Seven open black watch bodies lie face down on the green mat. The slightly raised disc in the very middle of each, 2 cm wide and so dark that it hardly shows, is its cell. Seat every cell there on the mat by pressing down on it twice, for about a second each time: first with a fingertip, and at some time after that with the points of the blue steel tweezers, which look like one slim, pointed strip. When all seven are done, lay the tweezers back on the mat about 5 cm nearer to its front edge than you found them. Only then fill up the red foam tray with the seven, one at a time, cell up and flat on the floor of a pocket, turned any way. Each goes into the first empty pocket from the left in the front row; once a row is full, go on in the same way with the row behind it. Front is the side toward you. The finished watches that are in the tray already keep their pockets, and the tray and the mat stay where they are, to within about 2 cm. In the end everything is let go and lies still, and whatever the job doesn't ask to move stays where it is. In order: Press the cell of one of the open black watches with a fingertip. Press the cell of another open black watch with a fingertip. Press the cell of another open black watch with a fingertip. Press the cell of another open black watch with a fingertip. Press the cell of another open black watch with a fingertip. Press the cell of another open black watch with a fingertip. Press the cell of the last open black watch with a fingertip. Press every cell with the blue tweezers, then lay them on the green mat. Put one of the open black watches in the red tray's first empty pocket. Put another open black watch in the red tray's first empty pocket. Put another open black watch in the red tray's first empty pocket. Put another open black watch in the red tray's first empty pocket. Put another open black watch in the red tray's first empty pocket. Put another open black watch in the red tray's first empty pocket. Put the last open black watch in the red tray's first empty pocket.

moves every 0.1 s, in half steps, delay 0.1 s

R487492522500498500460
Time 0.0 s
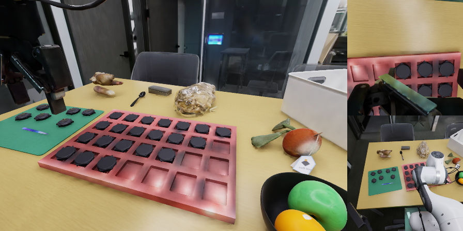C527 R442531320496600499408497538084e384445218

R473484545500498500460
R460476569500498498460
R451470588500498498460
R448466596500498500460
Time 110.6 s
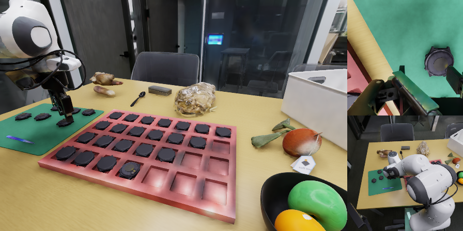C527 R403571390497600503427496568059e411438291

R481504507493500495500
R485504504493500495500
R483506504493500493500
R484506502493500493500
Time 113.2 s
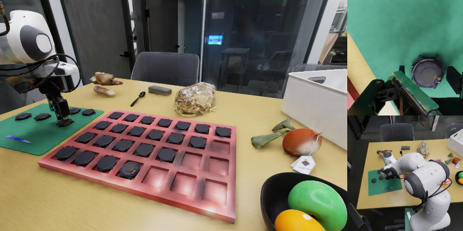C527 R398577393500600498427502568059e411442299

R499504508
R499504506502500500460
R502502502502500500460
R502500500502500500460
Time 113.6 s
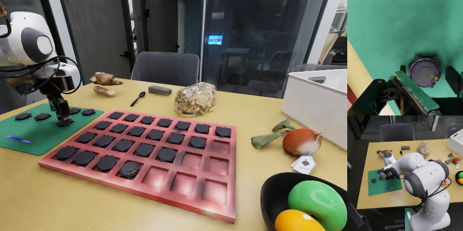C527 R397578394499600499427500568052e412442300

R502500500500500500460
R502500498500500500460
R502500498500500500460
R502500498500500500460
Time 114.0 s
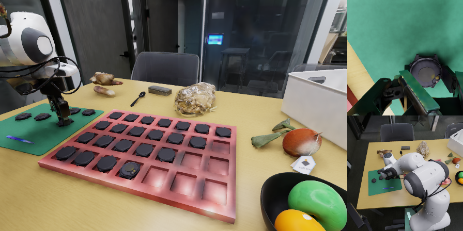C527 R397578394499600500427500568046e412442300

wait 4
R502472498
R502444498
R521436483498496500490
R540434461494490499490
R560446436492488499490
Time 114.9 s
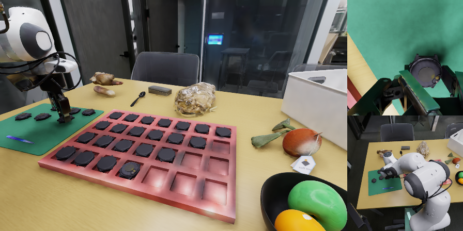C527 R399574396501600501427500568046e411441298

R572460420490486501490
R576470410490488501490
R576478406490488501490
R572482405490488501490
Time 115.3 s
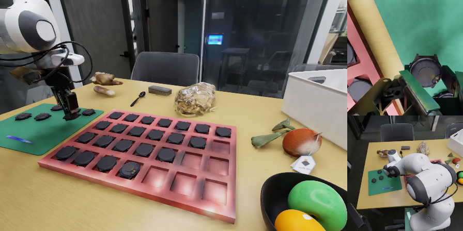C527 R409569389502600499423502564046e411438291

R570486407492486503490
R568486407492486503490
R570486407492488503490
R570486409492488501490
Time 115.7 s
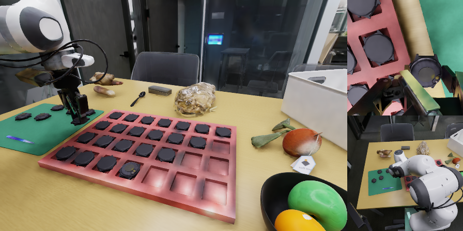C527 R421569380504600496419505559046e411436285

R567486411492488501490
R567486411492486503490
R567486413493486503490
R569486413493486503490
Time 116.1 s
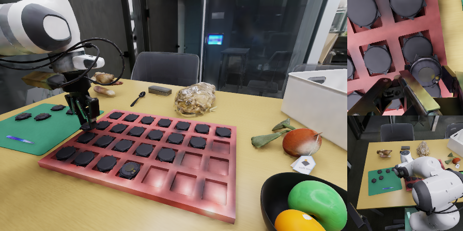C527 R433569370505600494416507554046e411434280

R569486413494488501490
R567488415494488501490
R567488415492486501490
R569488415492486499490
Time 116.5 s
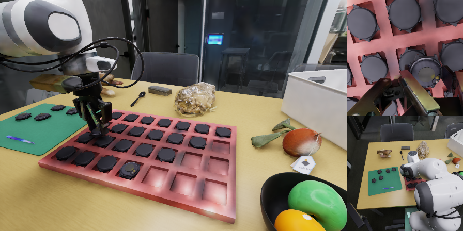C527 R444569361505600492414508550046e411433275

R573488416492486499490
R573488414492486499490
R575488414492484499490
R573488416492484499490
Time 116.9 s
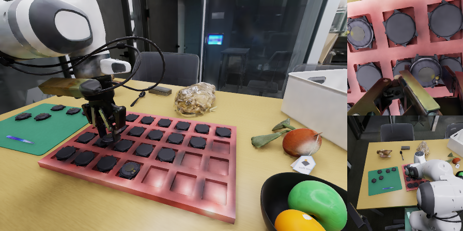C527 R456569352506599490411509545046e411432272

R573486418492484499490
R571486417492484499490
R570484419492484499490
R570484419492486499490
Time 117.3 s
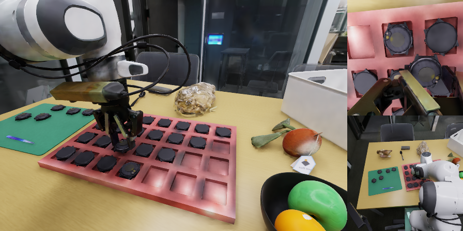C527 R468568342507599488409511540046e412432269

R570484419494486499490
R566486423494486499490
R545486438494488499490
R538492447496490499490
